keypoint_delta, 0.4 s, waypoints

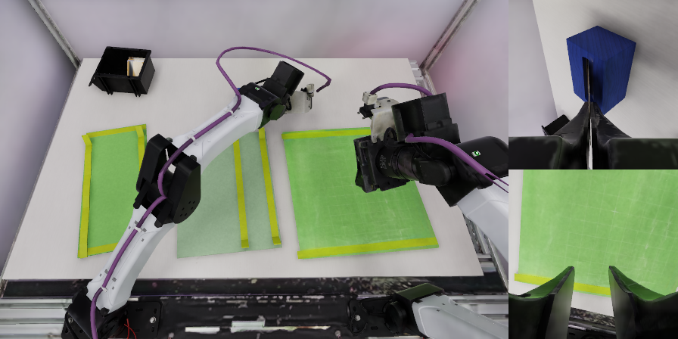R 237 539 259, -14 86 50, 96 0 28, 35. L 6 634 549, -2 67 74, 8 74 -67, 1. Camera 709, 1 89 45, 100 -1 0

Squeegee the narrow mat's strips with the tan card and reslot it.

R500500500495500498504500501 L500471490501497502502503496
